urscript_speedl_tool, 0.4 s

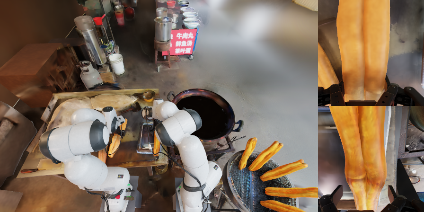R -13 1092 523, -2 89 -46, 100 0 -5, 89. L -349 1049 494, -2 100 -10, 99 1 -15, 71. Camera 1156, 0 78 62, 100 0 0

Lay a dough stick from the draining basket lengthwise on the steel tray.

speedl(in_tool([-0.029, 0.001, -0.054, 0.00, 0.00, 0.00]), a=5) # right
rq_move(0) # right
speedl(in_tool([0.000, 0.000, 0.000, 0.00, 0.00, 0.00]), a=5) # left
rq_move(55) # left
